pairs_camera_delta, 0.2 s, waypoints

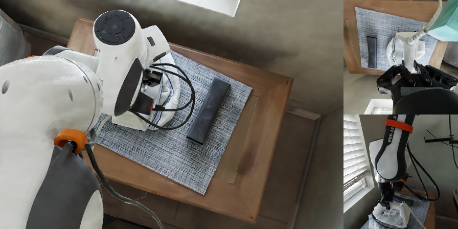R -88 -82 1025, 2 19 98, -96 -26 6, 35. Camera 1142, 0 -17 -98

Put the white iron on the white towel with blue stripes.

position x=+0 y=-5 z=+23 rotation rx=+0.6 ry=-0.3 rz=+0.5 grip=-35
